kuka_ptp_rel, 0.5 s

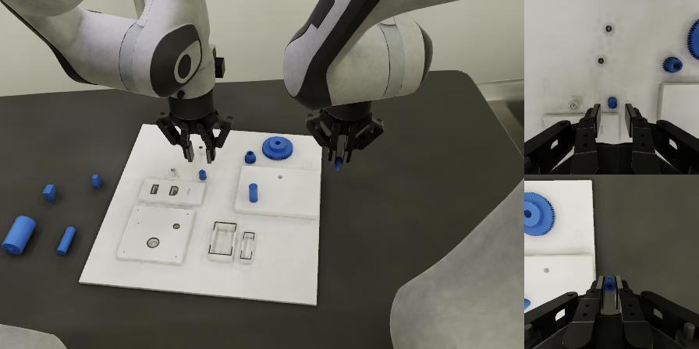R joints 9 1 -5 -151 0 153 -26, 426 -222 93, 0 0 -100, -27 -96 0, 12. L joints -8 21 -16 -128 7 147 -59, 492 22 69, -2 -2 -100, -27 -96 2, 29. Camera -151 5 702, 67 -10 -74, -15 -99 0

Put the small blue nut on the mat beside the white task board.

R: PTP_REL {A1 -0.85, A2 4.81, A3 -0.45, A4 -0.42, A5 1.68, A6 5.21, A7 -2.84}
R: GRIP(0.0)
L: PTP_REL {A1 -0.52, A2 0.48, A3 0.43, A4 -0.32, A5 0.85, A6 1.17, A7 -1.30}
